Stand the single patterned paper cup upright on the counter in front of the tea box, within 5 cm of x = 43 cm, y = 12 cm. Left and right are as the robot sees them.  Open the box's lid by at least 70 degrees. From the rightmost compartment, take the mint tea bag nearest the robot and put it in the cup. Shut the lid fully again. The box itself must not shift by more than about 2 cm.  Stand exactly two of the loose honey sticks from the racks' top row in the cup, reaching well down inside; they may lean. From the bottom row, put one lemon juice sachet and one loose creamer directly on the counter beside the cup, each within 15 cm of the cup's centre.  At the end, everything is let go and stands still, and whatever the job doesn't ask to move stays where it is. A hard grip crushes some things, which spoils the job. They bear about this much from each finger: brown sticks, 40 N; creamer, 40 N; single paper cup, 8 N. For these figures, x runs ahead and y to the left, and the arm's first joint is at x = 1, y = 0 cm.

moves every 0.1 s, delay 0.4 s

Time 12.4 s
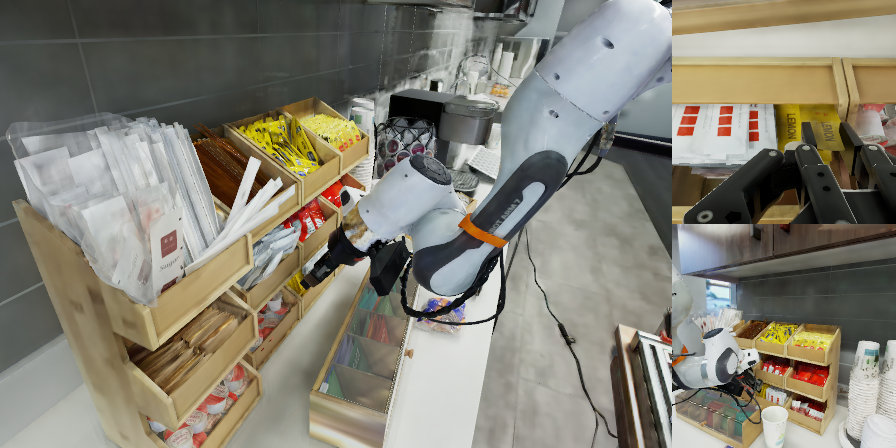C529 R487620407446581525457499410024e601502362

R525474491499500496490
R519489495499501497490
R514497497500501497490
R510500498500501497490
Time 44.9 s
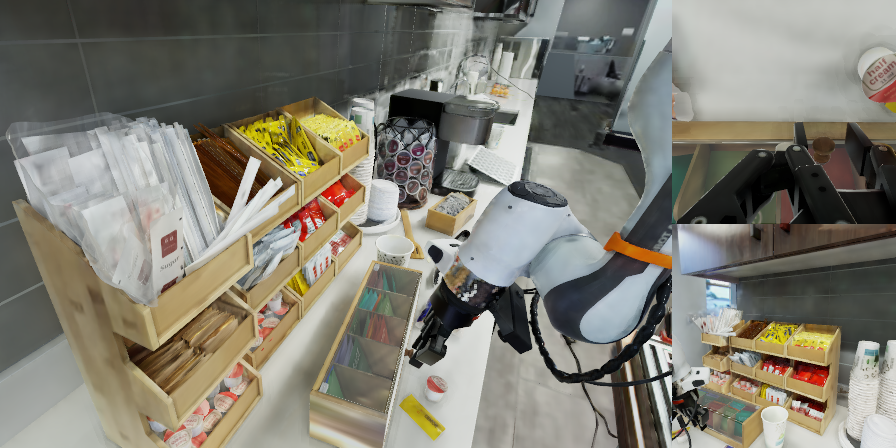C529 R538633372472595510468500405035e622485351

R500498499
R501498499
R501498499
R501498499
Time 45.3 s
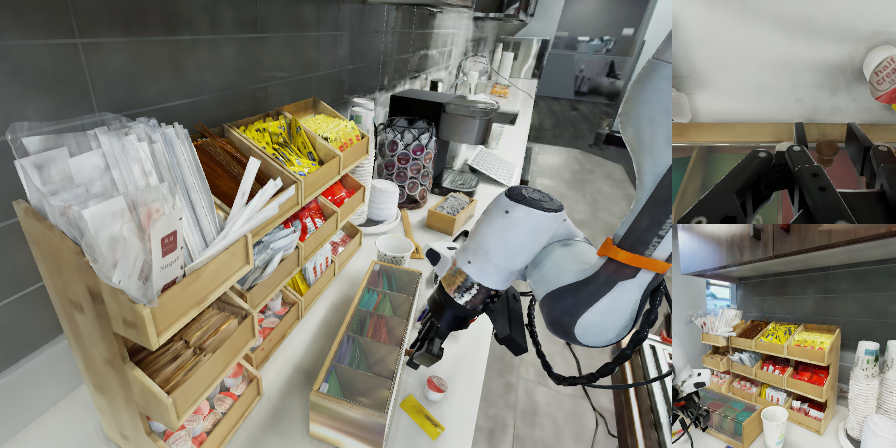C529 R537635372471595510468500405035e620486351

R501498499
R501498499
R501498499
R501498499
R501498499
R501499499
R502499499
R502499499
R502500499
R502500499
R503500499
R502500500500500500465
R502500500500500500465
R501500501500500500467
R501500501500500500477
R500500501500500500484
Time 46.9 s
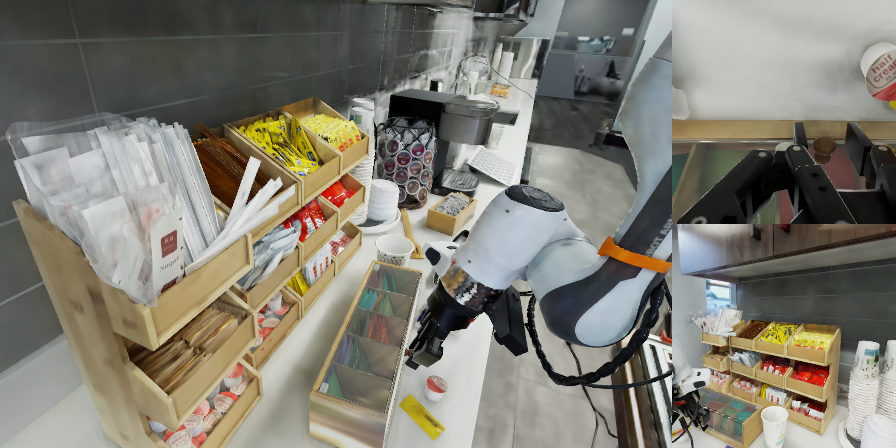C529 R537634372471595510469500405034e620486351

R500500501500500500484
R500500501500500500484
hold
hold
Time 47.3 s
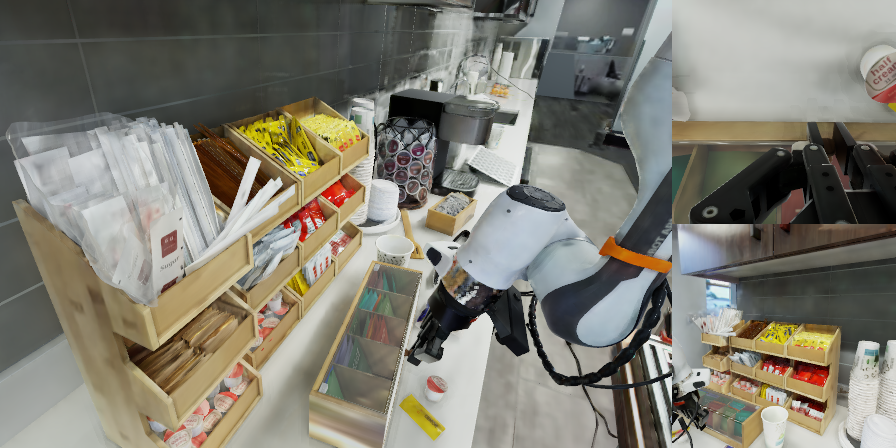C529 R537634372471595510469500405016e621486351

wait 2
R501497500
R502494500
R504487500500500501490
R505481499
R504475499500500502490
R502469499501500503490
R498465499501499504490
R496463498501500505490
R493463498500501505490
R492463498500501505490
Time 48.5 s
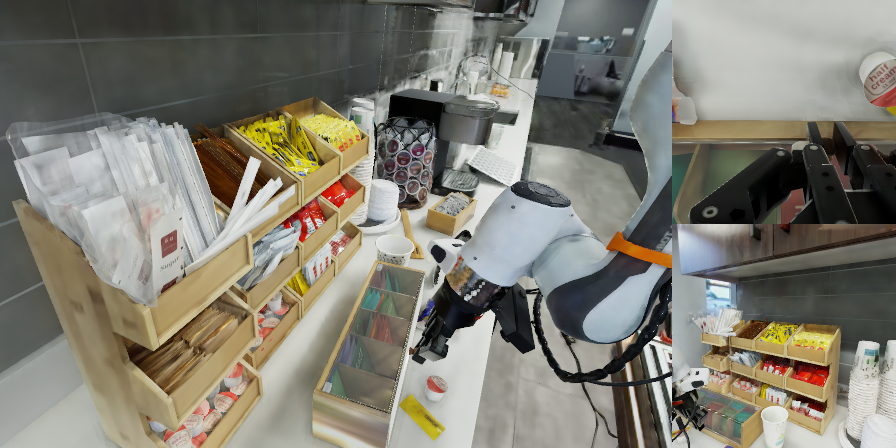C529 R539632372472595510468500405016e624485351

R491463498500501505490
R490463499501501505490
R489463499501501505490
R489463500501501505490
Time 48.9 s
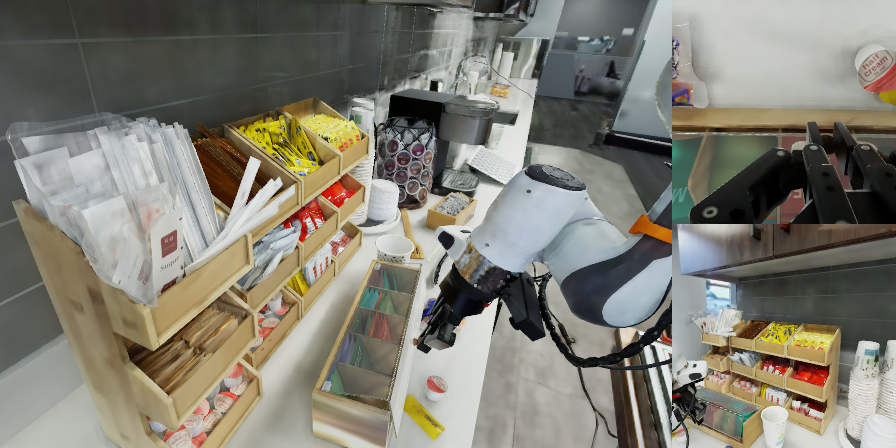C529 R540626372470595511469501405016e631482351

R488463501501501505490
R488463502501501505490
R486464502501501505490
R485464503501501505490
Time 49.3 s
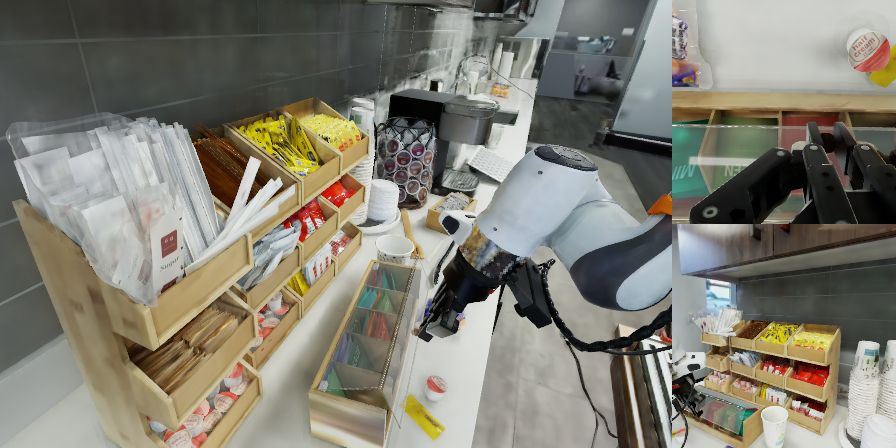C529 R540619372468594511469501405016e638480351

R484465503499501500490
R482465503497501494490
R478465504495500488490
R475465504494500485490
